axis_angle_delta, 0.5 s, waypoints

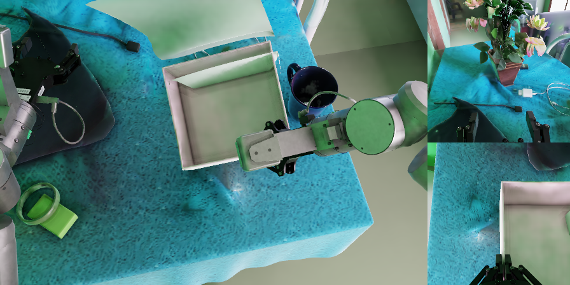R 421 -117 171, 17 48 -86, 94 19 30, 3. L 576 228 251, 95 -14 -26, -15 -99 1, 70. Camera 149 3 852, 39 -6 -92, -2 -100 5

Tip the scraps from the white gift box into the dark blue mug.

right position: -4.0 4.9 -4.9; rotation: 0.58 0.81 -0.10 15.3; gripper: 0.0
